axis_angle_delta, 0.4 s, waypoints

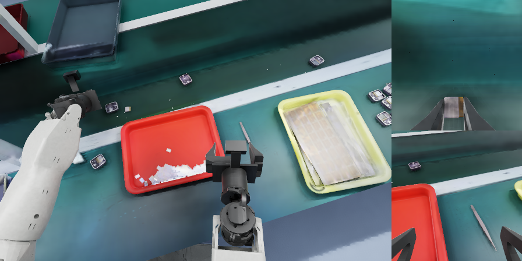R 443 -240 129, 92 2 -38, 3 -100 2, 89. L 646 263 34, 66 22 -71, 32 -95 0, 20. Camera 227 -199 677, 43 10 -90, 7 -99 -7

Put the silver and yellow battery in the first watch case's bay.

right position: 0.0 0.0 0.0
left position: 0.4 -0.4 0.2; rotation: 0.17 -0.43 -0.89 1.4; gripper: 0.9
